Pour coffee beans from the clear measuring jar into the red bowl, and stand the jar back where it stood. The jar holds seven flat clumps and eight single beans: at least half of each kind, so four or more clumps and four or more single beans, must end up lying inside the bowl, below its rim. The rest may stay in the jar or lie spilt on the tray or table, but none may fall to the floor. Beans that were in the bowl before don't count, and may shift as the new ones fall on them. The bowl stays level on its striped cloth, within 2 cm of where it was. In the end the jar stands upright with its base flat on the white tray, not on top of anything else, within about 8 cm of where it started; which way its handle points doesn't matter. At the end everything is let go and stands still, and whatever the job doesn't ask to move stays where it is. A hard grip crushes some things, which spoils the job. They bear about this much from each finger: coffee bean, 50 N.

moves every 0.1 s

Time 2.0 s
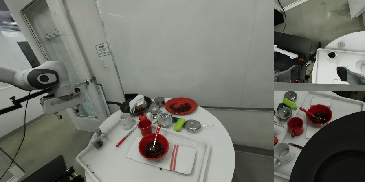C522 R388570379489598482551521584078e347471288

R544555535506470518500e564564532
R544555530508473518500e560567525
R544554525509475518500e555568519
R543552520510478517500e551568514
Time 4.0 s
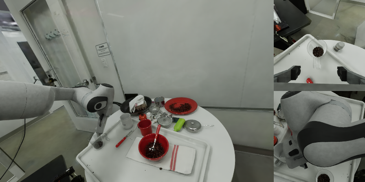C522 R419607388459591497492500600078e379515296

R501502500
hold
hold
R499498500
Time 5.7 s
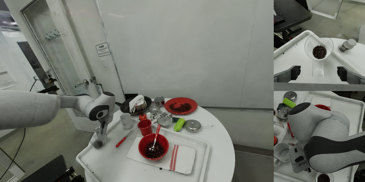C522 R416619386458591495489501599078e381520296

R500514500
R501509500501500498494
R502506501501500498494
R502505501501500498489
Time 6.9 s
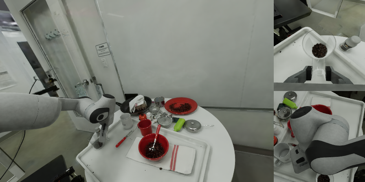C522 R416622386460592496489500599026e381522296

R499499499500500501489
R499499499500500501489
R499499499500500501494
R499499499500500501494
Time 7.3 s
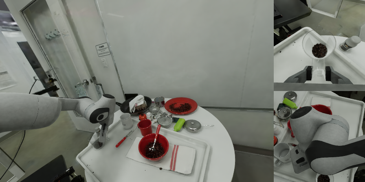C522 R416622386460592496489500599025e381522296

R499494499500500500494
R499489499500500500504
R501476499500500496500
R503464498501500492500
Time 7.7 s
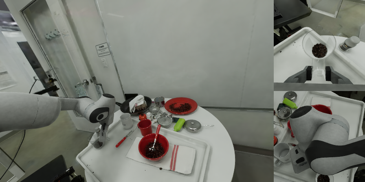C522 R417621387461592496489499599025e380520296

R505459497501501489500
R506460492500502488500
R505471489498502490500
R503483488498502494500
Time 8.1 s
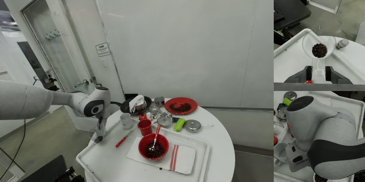C522 R418611388469595498489498599025e379511295

R501493489498501496500
R501498492498502498500
R502499493
R502497495
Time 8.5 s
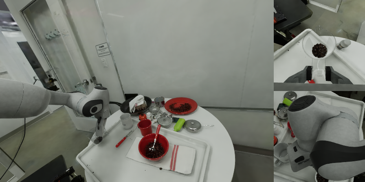C522 R418611386470595497489500599025e379509294

R502496496
R501495498
R499496499
R498497500
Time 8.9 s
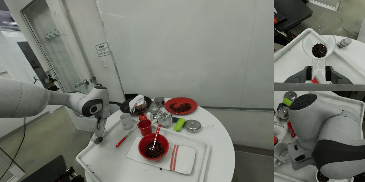C522 R419610385472596497490501600025e379508293

R498499501
hold
hold
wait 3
R503496500501500497500
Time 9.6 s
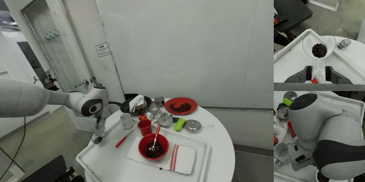C522 R418610385472596497490501600025e379508293

R506491499501500495500
R515479494501502489500
R523467488501503483500
R533460481501505479500
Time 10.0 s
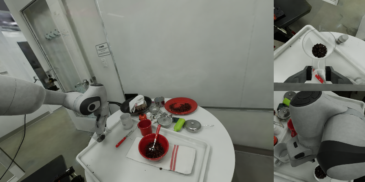C522 R423605385483598500492499600025e378504291

R539457475500506476500
R542462471499507477500
R541469471498507479500
R535477475498506483500
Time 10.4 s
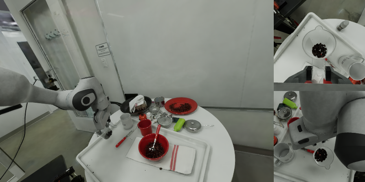C522 R436594378505600501499499600025e374494287

R536483478499506483500
R538485479499506483500
R537487481498506484500
R539488481498507483500
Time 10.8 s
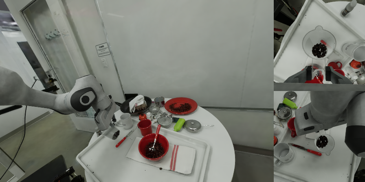C522 R448591371521598500505499600025e373490286

R541488483497507483500
R539489485497507483500
R541491485497507483500
R544491486497508482500
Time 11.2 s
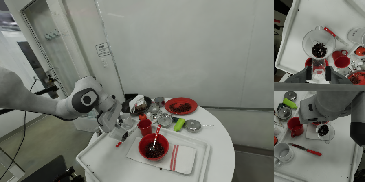C522 R459590365536593496512500599025e373490286

R543492489497507483500
R546493490497508482500
R549494492496508481500
R546497495497507483500
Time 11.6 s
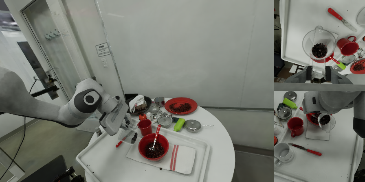C522 R470588358550586489520501598025e372491288

R549501497496507482500
R552503498495507480500
R545503501496506482500
R546504502495506481500
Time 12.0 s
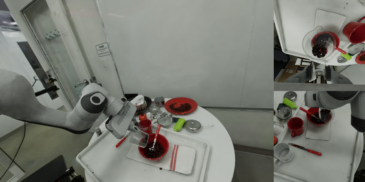C522 R481589352561577482527501596025e374497292

R548504502494507478500
R549501502492507475500
R549500503491508473500
R542498507490507473500
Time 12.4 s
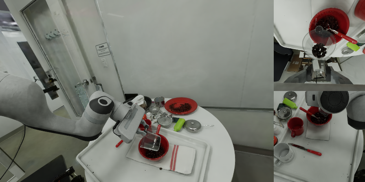C522 R492592348573563473535501594025e375505296

R536497511489506472500
R526496516489505472500
R517496519489504471500
R507496523489502473500
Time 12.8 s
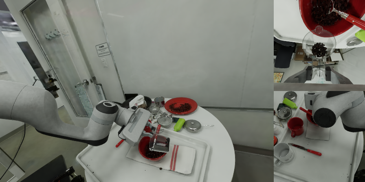C522 R498594346582545463540501592025e375515302

R500496524490501474500
R494495525490499475500
R491493525491499476500
R490491524491499477500
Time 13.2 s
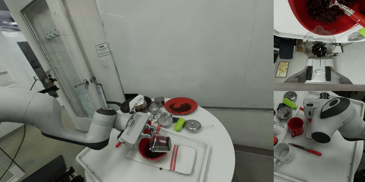C522 R496597349588522459542502591025e370523309

R490490523492499479500
R492489522493498482500
R494489522494498483500
R494489521494498484500
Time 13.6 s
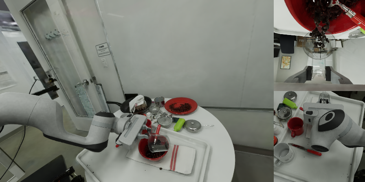C522 R493597350590509458542502591025e367527312

R494489521494498484500
R495489521495498486500
R495489522496498487500
R495489522496498487500
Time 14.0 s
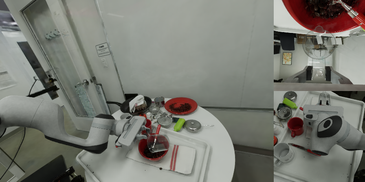C522 R491598351591501457542502590025e366530314

R496488521497498489500
R497488520498498490500
R498488519498498492500
R498487519498498492500
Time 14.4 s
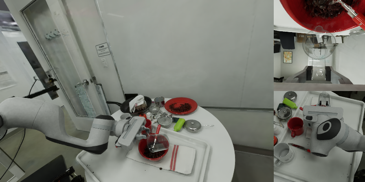C522 R491598351590498457543502590025e365532314

R498487518498498492500
R498487519498498493500
R498490518499498494500
R498493514500498496500
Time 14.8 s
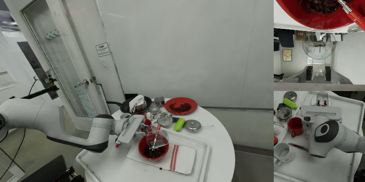C522 R490596355591492459541502591025e364534315

R500496507
R502498501
R502499497
R502500496
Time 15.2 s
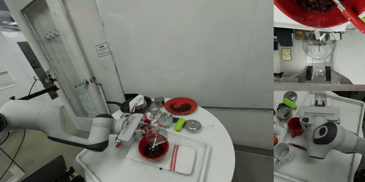C522 R490595357591490460540501592025e364535315

R501501496
R501501497
R500501497
R500501498
R500501498
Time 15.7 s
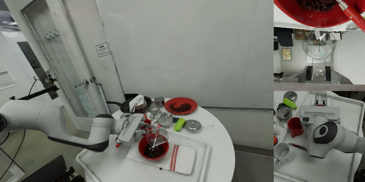C522 R491595356591490460540501591025e364535315

hold
hold
hold
hold
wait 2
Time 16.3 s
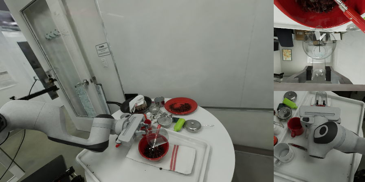C522 R491595356591491460541500591025e364535315

hold
hold
hold
hold
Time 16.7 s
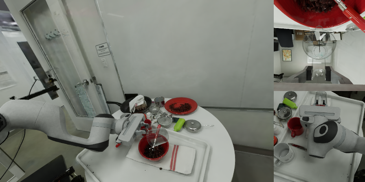C522 R491595356591492460541500591025e364535315

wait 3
R501500498500500502500
R503499497501500505500
R510496495504500511500
R515493492506501516500
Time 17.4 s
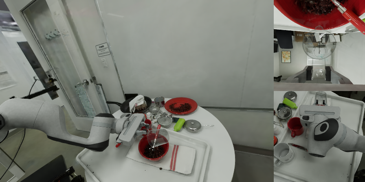C522 R492595356592498460540500592025e365533314

R520490490508501521500
R522488488510501523500
R520488488510500524500
R516490489510500524500
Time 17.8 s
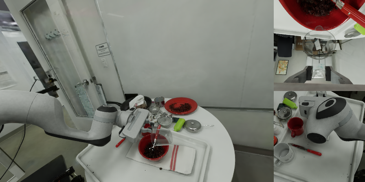C522 R499592353589523461540500592025e371525308

R506493492510499524500
R498496495509497524500
R486499499509496524500
R478501500508495524500
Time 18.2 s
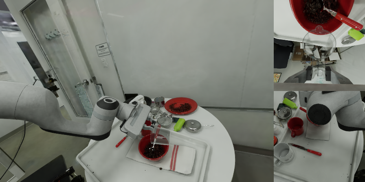C522 R500590352583545466538500593025e375518303

R468501502508494525500
R462499504507493525500
R455498505506492525500
R451496506506491524500
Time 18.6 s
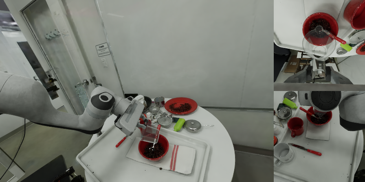C522 R490589357570569479530499595025e375506297

R463498501504494517500
R462500500503494517500
R461502501502494517500
R466505500502494516500
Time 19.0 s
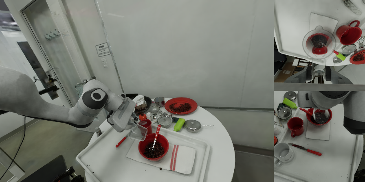C522 R478587361558580487523500597025e373497293

R464504503502494516500
R462504504502494517500
R464505503501494516500
R462505504500494516500
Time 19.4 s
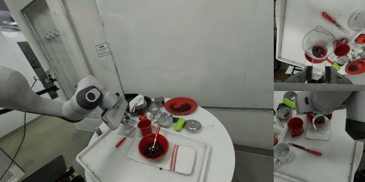C522 R468587366547588494516498599025e372493290

R460506504500494517500
R462507503499495516500
R461509504499495517500
R461512505499494517500
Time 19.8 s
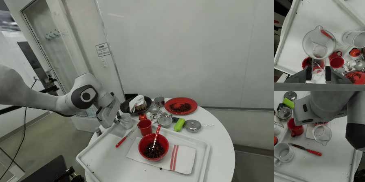C522 R455587371533594499509498600025e372490288

R464513504499495517500
R464516505498495517500
R464519505498495518500
R467521506498495517500
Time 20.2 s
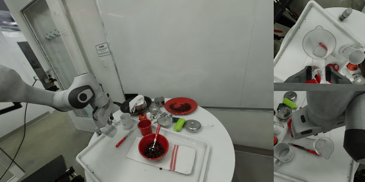C522 R441589376515599501501499600025e372489287

R468526508498495518500
R469532509499495520500
R474534508499496519500
R477538510499497520500
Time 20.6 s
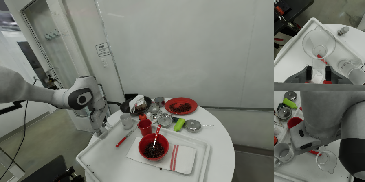C522 R428595379499600500494500600025e373492288

R480541511498497521500
R486538511499498519500
R489543512499498520500
R493545510499499520500
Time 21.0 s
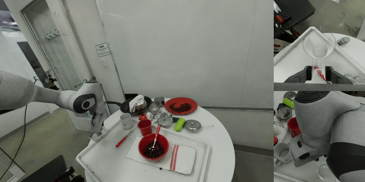C522 R420603382482598498490501599025e376499290

R495544508498500520500
R500542507499501517500
R504539506499501513500
R506534505499501511500
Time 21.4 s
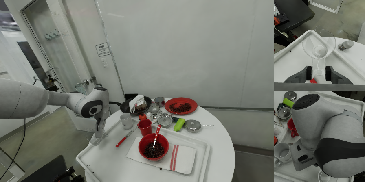C522 R417612383468595497488500599025e380509292

R506529503499501509500
R505525503499501507500
R505523503498501506500
R504521502498501506500
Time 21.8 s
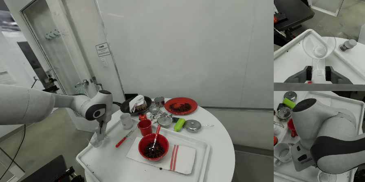C522 R417616384463593496488499599025e381514293

R505521502498501505500
R505521501499502504500
R506522500499502503500
R506519499499502503500
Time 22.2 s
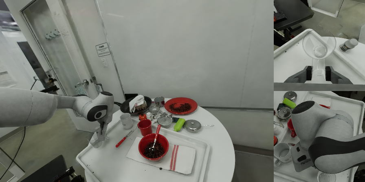C522 R417618384462592496488499599025e381516294

R506517500499501503500
R506515500499501502500
R506514500
R505513499499501502500
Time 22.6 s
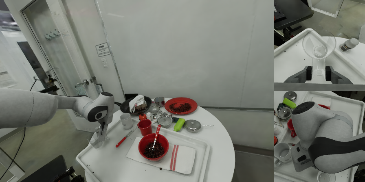C522 R417619384461592496488499599025e381518294

R506513499498501502500
R506512499
R508508501
R508503502
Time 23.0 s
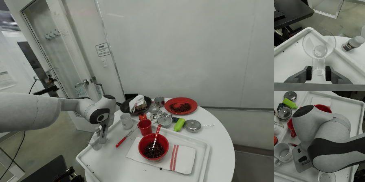C522 R417623384459591495488500599025e381521295

R507498502
R504498501
R501498500
hold
